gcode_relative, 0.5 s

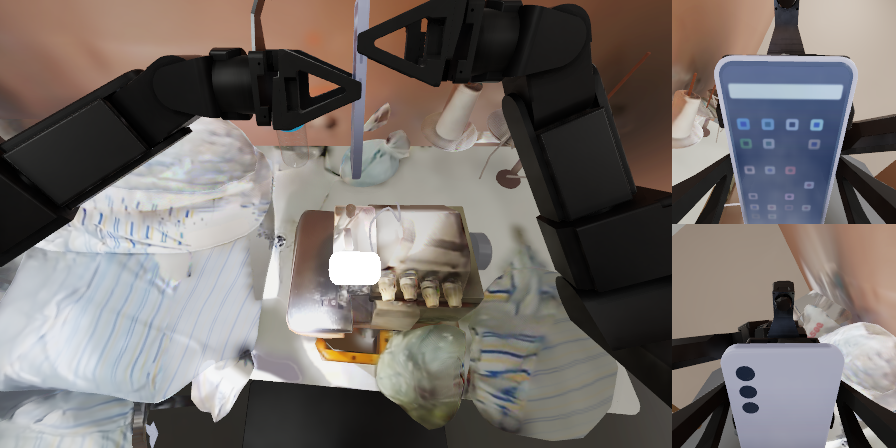R 520 -7 405, 1 100 -1, 86 -2 -51, 78. L 501 12 371, -2 -100 1, -86 2 51, 79. Base. Camera 215 25 577, 49 0 -87, 0 -100 0

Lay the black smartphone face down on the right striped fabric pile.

T1 G91 G1 X0.0 Y0.0 Z0.0 A0.0 B0.0 C0.0 S38.0
T2 G91 G1 X0.0 Y0.0 Z0.0 A0.0 B0.0 C0.0 S98.5
